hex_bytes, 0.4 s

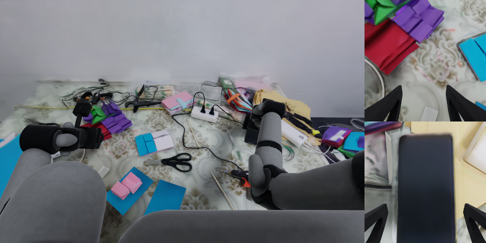R 342 598 541, 19 86 46, 93 0 -38, 88. L -309 501 410, 5 76 65, 100 0 -9, 50. Base. Camera 644, 0 72 70, 100 -1 0

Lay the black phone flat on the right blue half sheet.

7CE7F985880A8048020028008008008008008006C6800800800
